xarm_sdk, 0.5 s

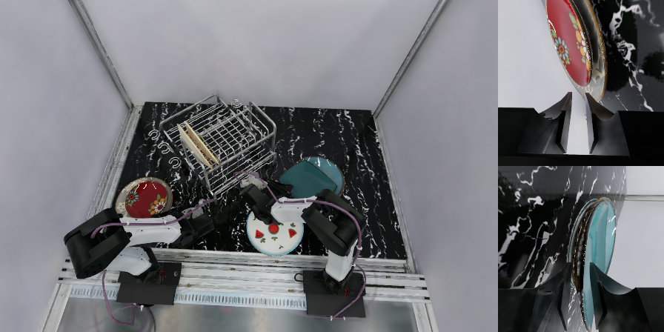R 317 -153 65, 83 -34 -45, 33 -35 88, 19. L 178 311 65, 64 57 -51, -40 -32 -86, 16. Camera -144 -25 994, 51 2 -86, 5 -100 1
right.set_servo_cartesian([317.1, -153.4, 65.4, 117.1, -10.3, 62.2])
right.set_gripper_position(191)
left.set_servo_cartesian([177.7, 311.3, 64.7, -120.9, 1.7, -49.1])
left.set_gripper_position(159)

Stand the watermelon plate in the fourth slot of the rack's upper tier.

right.set_servo_cartesian([319.1, -148.6, 67.3, 118.4, -12.4, 64.0])
right.set_gripper_position(0)
left.set_servo_cartesian([177.8, 311.1, 64.9, -120.9, 1.6, -49.1])
left.set_gripper_position(165)
